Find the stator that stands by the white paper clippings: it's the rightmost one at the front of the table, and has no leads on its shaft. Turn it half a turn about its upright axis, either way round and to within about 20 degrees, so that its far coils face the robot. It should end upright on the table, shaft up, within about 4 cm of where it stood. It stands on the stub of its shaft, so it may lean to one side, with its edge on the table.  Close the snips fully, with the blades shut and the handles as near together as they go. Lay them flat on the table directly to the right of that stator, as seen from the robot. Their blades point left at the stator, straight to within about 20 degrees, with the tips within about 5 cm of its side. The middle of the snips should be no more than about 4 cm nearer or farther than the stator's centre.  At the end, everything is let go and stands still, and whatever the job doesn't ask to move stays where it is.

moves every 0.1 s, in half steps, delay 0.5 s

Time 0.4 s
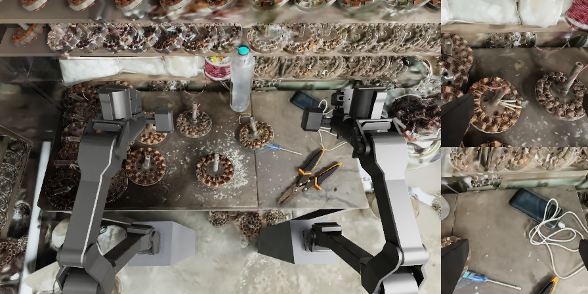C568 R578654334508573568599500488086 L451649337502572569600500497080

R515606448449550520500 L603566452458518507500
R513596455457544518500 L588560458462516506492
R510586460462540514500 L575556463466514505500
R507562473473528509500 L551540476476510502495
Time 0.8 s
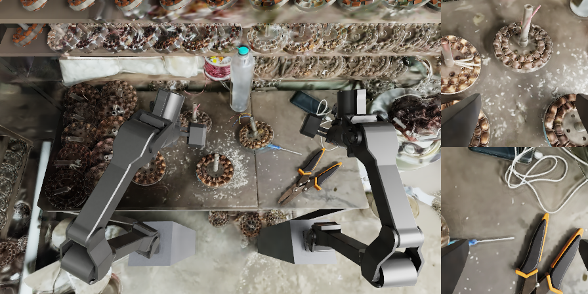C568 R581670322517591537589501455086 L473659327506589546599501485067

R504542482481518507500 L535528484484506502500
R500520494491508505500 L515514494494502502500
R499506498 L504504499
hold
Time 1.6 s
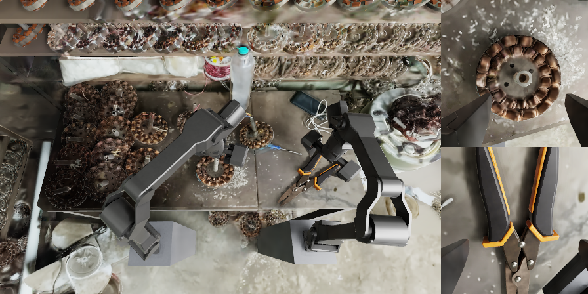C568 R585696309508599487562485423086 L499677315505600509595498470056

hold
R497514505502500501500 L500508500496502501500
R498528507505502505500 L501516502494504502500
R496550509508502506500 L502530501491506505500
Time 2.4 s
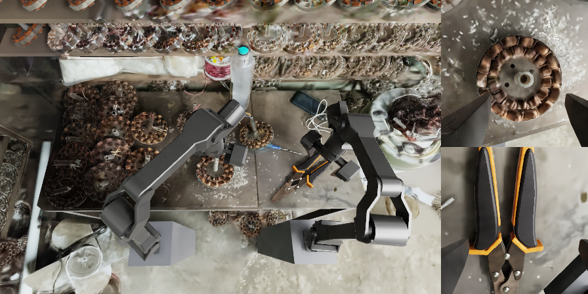C568 R584698309507599488562487422086 L499678315504600508595498469056

R500538500 L500540500493504504494
R501522502 L500528500496502501495
R500516500 L500522500
R500508500 L500510500500502500460
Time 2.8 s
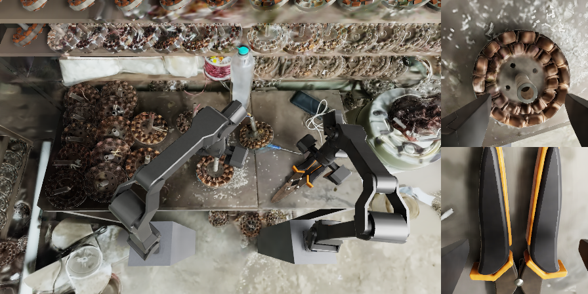C568 R583710311503600494561493421086 L499686316500600499593500464056

L502504499500502500460
L501500498500500500469
L500500500500500500488
L502500499500500500488
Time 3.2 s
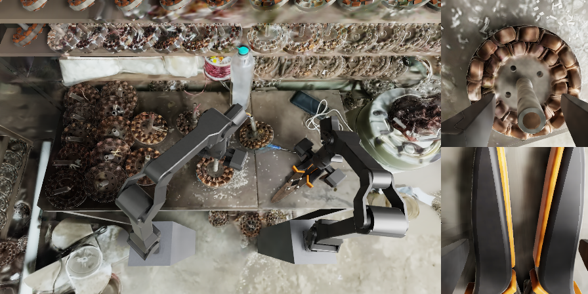C568 R583717311502600495561495421086 L499693315497600495592500461046

L502500499500500500488
hold
hold
hold
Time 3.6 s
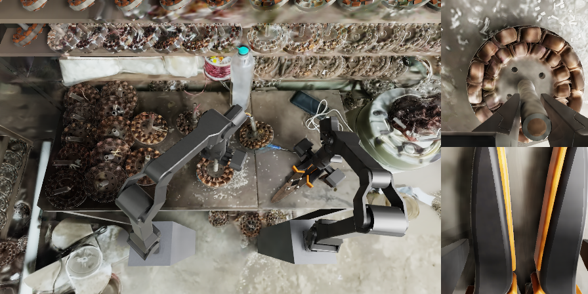C568 R583718311502600495561495421086 L499694316497600495592501461013

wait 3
R500500500500500500470 L500490500
R500500500500500500470 L500478500
R500500500500500500481 L504478499500524500490
R500500500500500500482 L506478498501546498490
R500500500500500500482 L505486495501586498490
R500500500500500500482 L509492494501612498490
R498486501500504500490 L508494490502626499490
R498472499500508500490 L505494488502628499490
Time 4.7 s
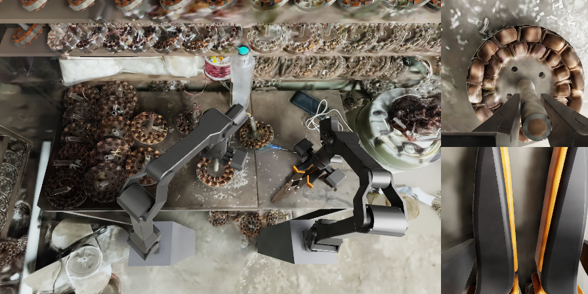C568 R583718311501600495561495421074 L499693316497600494591501459012

R490464503502516499490 L501494487502628499490
R484464500500522500490 L497494488501628498490
R475474500500530500490 L495494491501626498490
R471484500500534500490 L494494491501626498490
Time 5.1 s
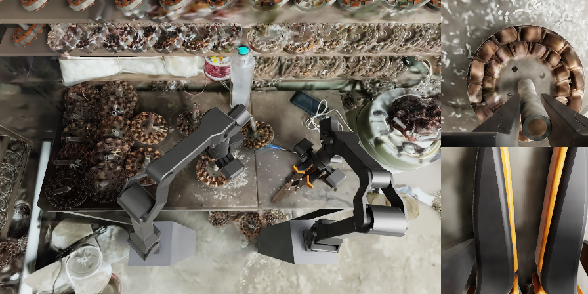C568 R583718311502600495561495421074 L501691312496600495550498414012

R465494499500536500490 L492494492501628498490
R463496502502538499490 L490494492501626498490
R463496502502538499490 L487494497502622499490
R465498499500536500490 L487494499502616499490
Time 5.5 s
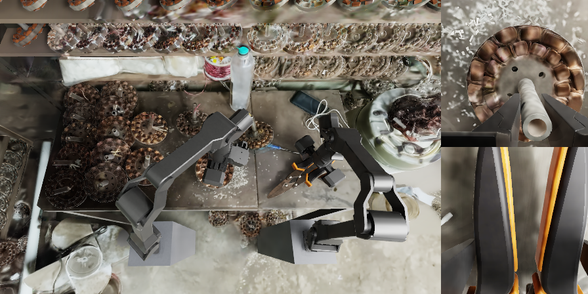C568 R581712311502600494551494414074 L498691307495600497465495406012

R468502498500530500490 L490494501501596498490
R471506500502528499490 L491494505503578497490
R479510499500520500490 L495494503503552497490
R485512500500514500490 L497492505501534498490
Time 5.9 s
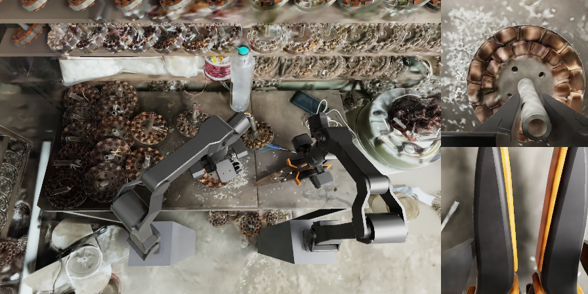C568 R573710311501600494528494404074 L493691305497600498406496467012

R494506502 L499494504502514499490
L501494502
L501494502
L501494502
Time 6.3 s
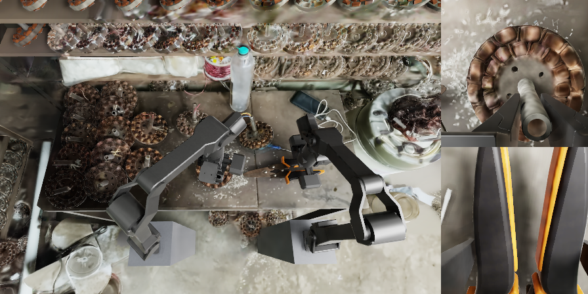C568 R567711310502600494508494400074 L490691307499600498404499529012

L501494502
L501494502
L501496502
hold
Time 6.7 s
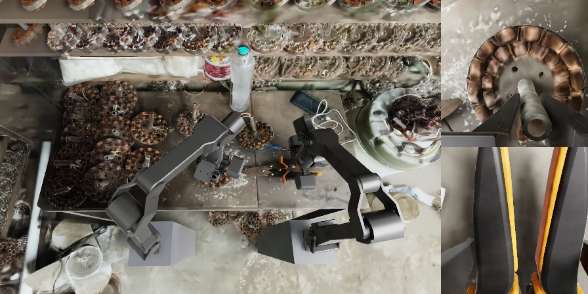C568 R566713310502600494503494400074 L489691307499600498408500539012

hold
hold
hold
R500510500 L500506500
R500518500 L500514500
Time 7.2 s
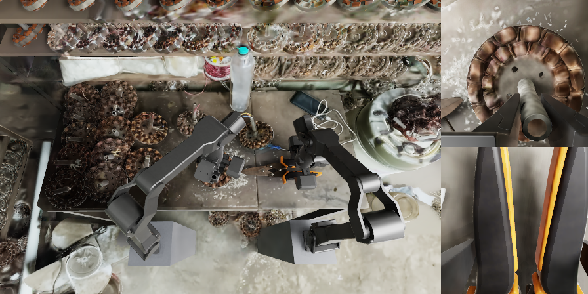C568 R566713310502600494503494400074 L490690307499600499408500539012

R500522500 L500516500
R500522500 L500514500
R500516500 L500510500
R499512498 L500508500
R500506500 L500504500
hold
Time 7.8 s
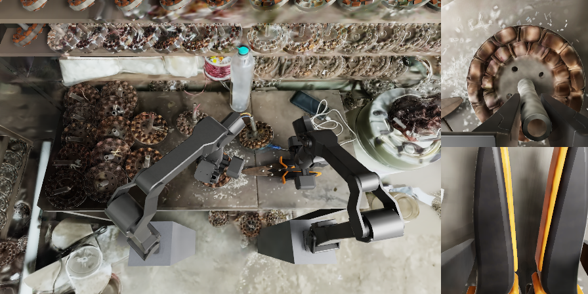C568 R566715311502600494503494400074 L489692307499600499408500539012

hold
hold
hold
hold
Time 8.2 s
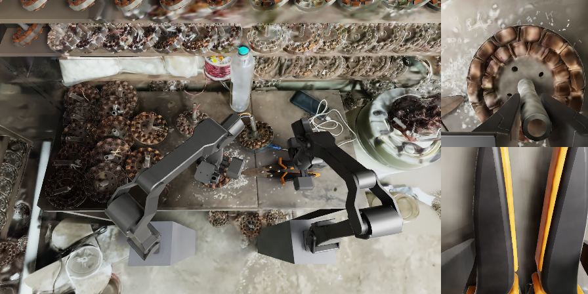C568 R566717311502600495503494400074 L489693307499600499408500539012

R499502498500498500514 L499500498500502500537
R501502498498498501513 L499502498500502500537
R499500498500500500511 L500502500500500500532
L500504500498500501510
L498504499
hold
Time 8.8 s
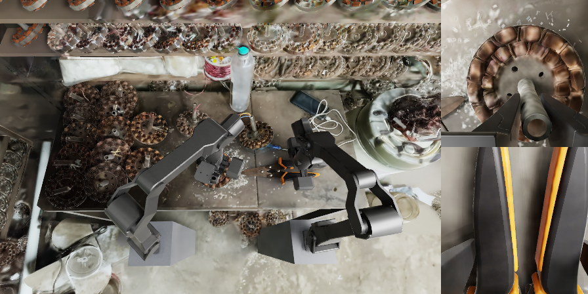C568 R566717311501600495503495400075 L489693307499600499408500539014

hold
hold
hold
R500482500 L500486500
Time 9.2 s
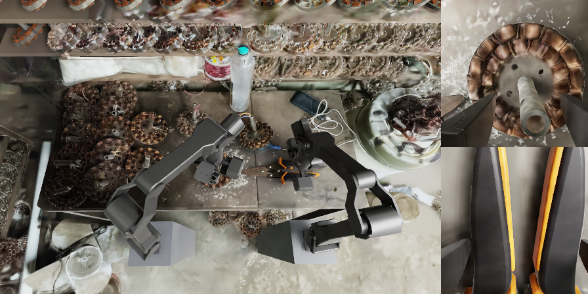C568 R566718310501600494504494400085 L489693308500600500408500539049

R500464500 L500472500
R501430502 L502450501501500498500
R501406502504500501500 L500436500503500497500
R499394504509500502500 L500436500505500497500
R500396500509500502500 L500446500507500494500
R501418502509500502500 L501464502507498494500
R501442502506500500500 L501478502505500497500
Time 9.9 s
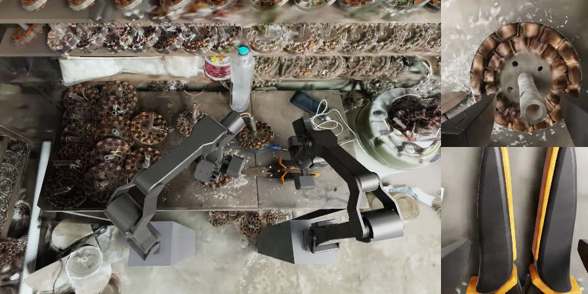C568 R566713311501600495503495400085 L490689308500600500408500539048

R498474501 L500492500
R498490501
hold
hold
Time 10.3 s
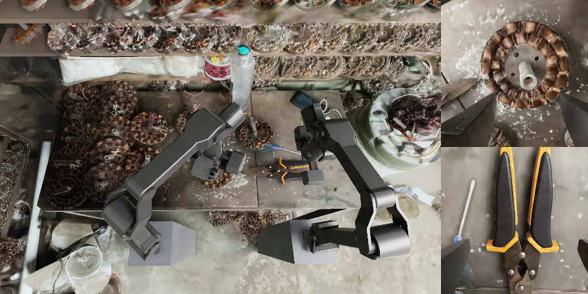C568 R566693311501600499503499400085 L490678308503600503408502539048

hold
hold
hold
hold
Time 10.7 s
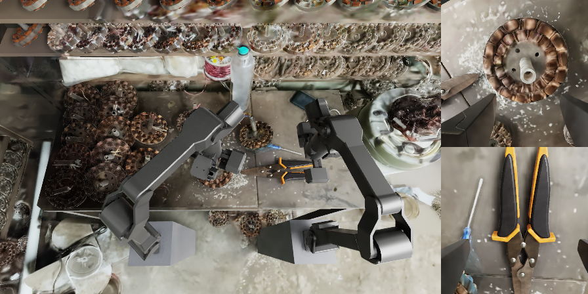C568 R566688311500600501504501400085 L490676308504600504408502539048

hold
hold
hold
hold
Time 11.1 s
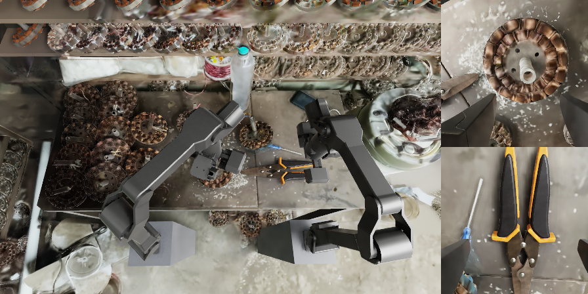C568 R566688311500600501504501400085 L490676308504600504408502539048

hold
hold
hold
hold
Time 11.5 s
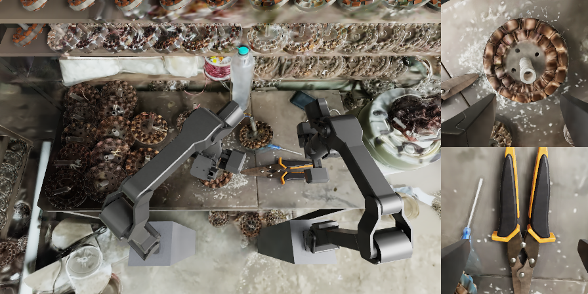C568 R566688311500600501504501400085 L490676308504600505408502540048

hold
hold
hold
hold
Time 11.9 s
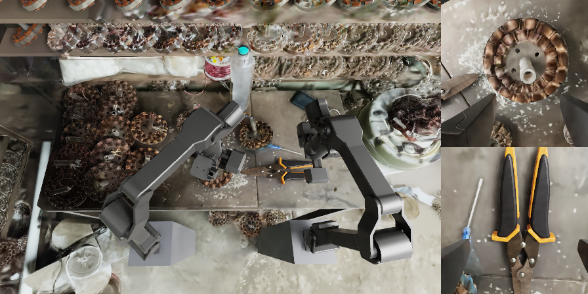C568 R566688311500600501504501400085 L490676308504600505408502540048

done
